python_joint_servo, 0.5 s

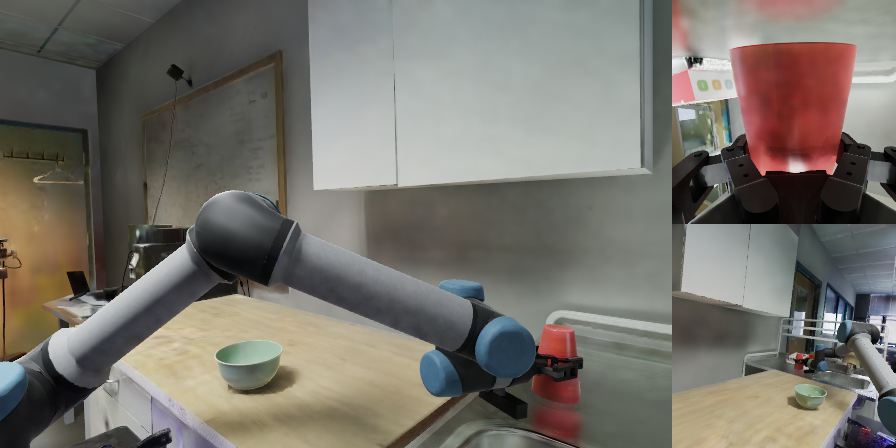R joints -226 -37 60 -21 71 -1, 797 -520 88, 89 -46 -6, 46 89 0, 63. Camera -48 -690 386, 75 66 -4, 66 -75 -2
arm.servo_j([-3.947, -0.639, 1.055, -0.359, 1.243, -0.020])
arm.gripper.move(0.063)

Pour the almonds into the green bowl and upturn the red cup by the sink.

arm.servo_j([-3.947, -0.631, 1.056, -0.366, 1.242, -0.019])
arm.gripper.move(0.023)
